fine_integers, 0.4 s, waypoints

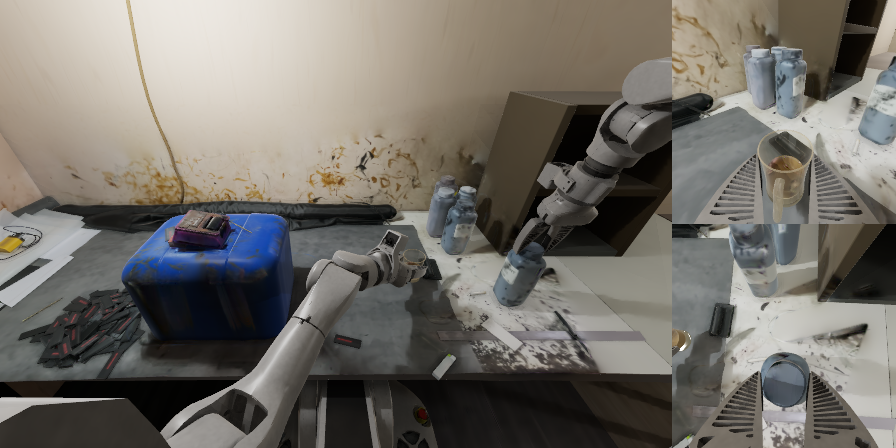R 316 -478 187, 23 2 -97, 5 -100 0, 62. L 371 -202 85, 63 -62 -47, -70 -72 1, 65. Base. Camera -235 24 615, 84 0 -54, 0 -100 0
31593,-47790,18702,-31104,-716,-3556,6152,37101,-20166,8456,22263,-8996,13300,6501,0,0,0

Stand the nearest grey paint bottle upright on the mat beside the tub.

31596,-47827,18703,-31090,-666,-3569,5437,41102,-17528,6375,22990,-8221,13695,5920,0,0,-17
